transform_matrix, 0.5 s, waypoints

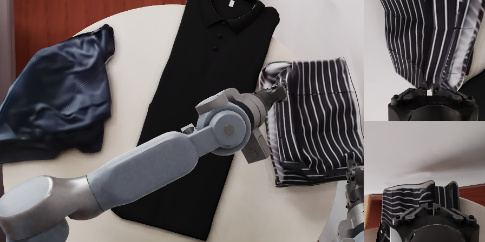R 429 -381 121, 72 -17 -67, -68 -3 -73, 10. L 614 -257 123, 57 -54 -61, -3 73 -68, 10. Camera 166 -16 1074, 36 -1 -93, -3 -100 0
right matrix: -0.107 -0.684 0.722 0.429 -0.985 -0.027 -0.171 -0.381 0.136 -0.729 -0.671 0.121; gripper: 0.010
left matrix: -0.820 -0.028 0.572 0.614 -0.405 0.734 -0.545 -0.257 -0.405 -0.678 -0.613 0.123; gripper: 0.010

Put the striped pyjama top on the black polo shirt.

right matrix: -0.133 -0.681 0.720 0.524 -0.982 -0.009 -0.190 -0.218 0.136 -0.732 -0.668 0.119; gripper: 0.000
left matrix: -0.827 -0.016 0.561 0.711 -0.388 0.740 -0.550 -0.099 -0.406 -0.673 -0.618 0.122; gripper: 0.000
